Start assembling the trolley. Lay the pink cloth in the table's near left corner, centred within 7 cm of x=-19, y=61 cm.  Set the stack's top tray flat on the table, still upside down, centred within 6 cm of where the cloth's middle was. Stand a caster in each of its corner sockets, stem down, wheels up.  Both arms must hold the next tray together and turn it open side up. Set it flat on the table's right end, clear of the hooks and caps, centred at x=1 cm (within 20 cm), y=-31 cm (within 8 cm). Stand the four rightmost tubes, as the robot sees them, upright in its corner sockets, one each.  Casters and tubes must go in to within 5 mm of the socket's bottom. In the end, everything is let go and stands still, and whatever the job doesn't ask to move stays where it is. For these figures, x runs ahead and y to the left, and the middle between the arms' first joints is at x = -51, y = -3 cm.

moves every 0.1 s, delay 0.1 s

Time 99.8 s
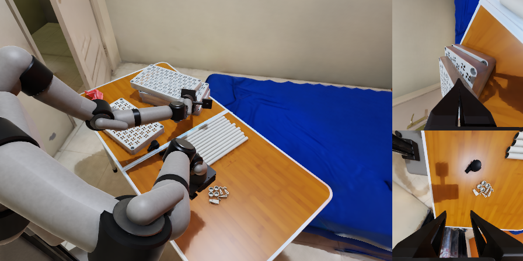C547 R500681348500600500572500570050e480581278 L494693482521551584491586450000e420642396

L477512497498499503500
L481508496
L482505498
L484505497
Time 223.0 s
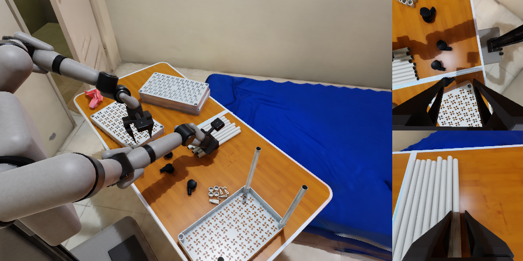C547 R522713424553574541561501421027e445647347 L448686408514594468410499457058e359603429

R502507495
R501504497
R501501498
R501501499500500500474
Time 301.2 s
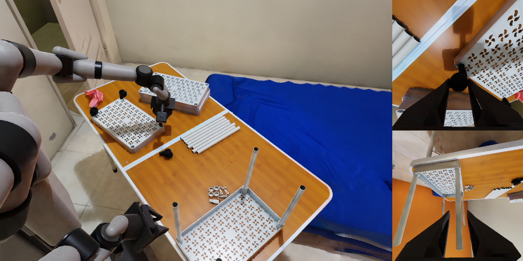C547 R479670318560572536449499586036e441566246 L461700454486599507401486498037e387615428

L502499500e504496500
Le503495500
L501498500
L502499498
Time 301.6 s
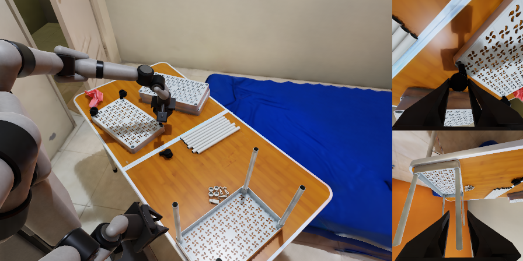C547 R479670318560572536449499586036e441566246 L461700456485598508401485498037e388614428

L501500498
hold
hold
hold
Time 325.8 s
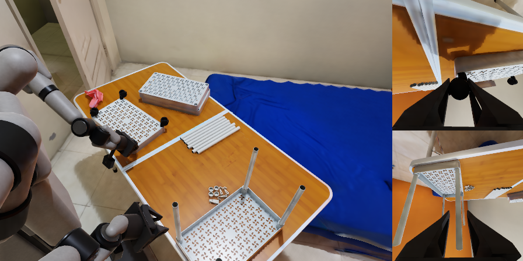C547 R479670318560572536449499586036e441566246 L435706418527579555422484561036e356612425

L500499502
L499499502
L500498503
L500499502
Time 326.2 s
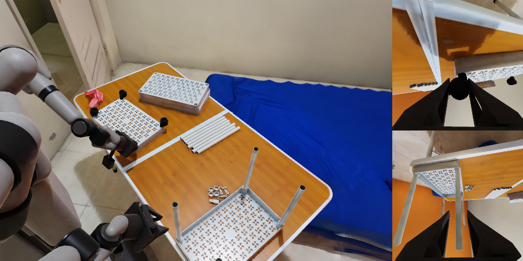C547 R479670318560572536449499586036e441566246 L434706418526579555422484560036e356612425

hold
hold
hold
L500501501
L500502501
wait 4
L500500500500500500518
L500499500500500500518
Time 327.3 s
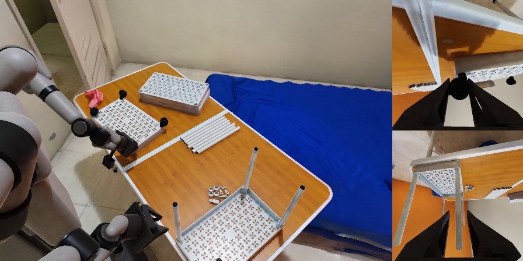C547 R479670318560572536449499586036e441566246 L434706418526579555422484560037e357612425

L500499500500500500517
hold
L498480494
L495461489
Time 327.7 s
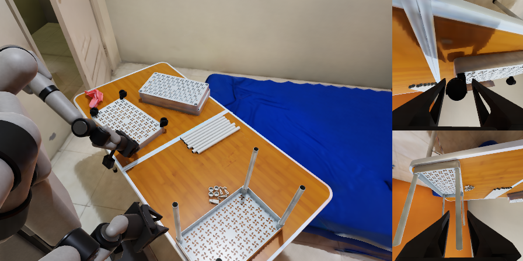C547 R479670318560572536449499586036e441566246 L434705418525579555421483560053e356611425

L499448479
L500449475
L502449468e503475500
L504448467e511471500
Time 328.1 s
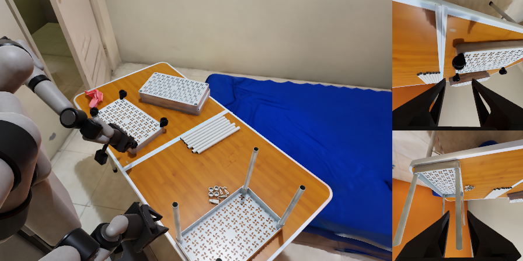C547 R479670318560572536449499586036e441566246 L433687410524580555421483559053e354602426

L506467482
L509484496501501497500
hold
hold
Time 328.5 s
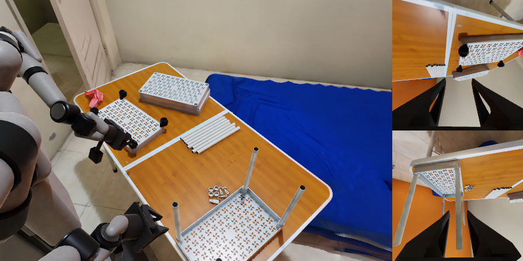C547 R479670318560572536449499586036e441566246 L435676403526579555422484560053e356596426

hold
hold
hold
hold
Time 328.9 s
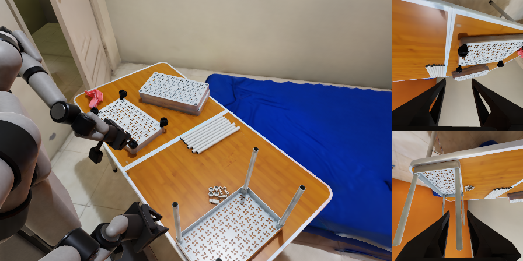C547 R479670318560572536449499586036e441566246 L435676403526579556422483560053e356596426

hold
hold
hold
hold
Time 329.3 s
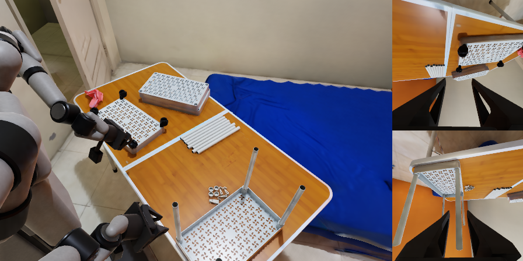C547 R479670318560572536449499586036e441566246 L435676404526579556422483560053e356595426

hold
hold
hold
hold
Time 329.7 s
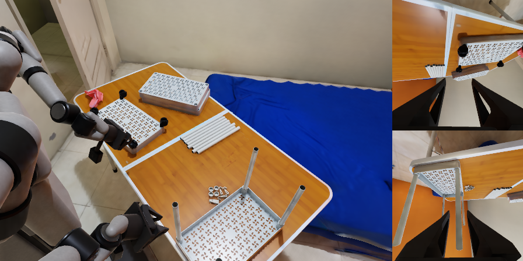C547 R479670318560572536449499586036e441566246 L435676404526579556422483560053e356595426

done
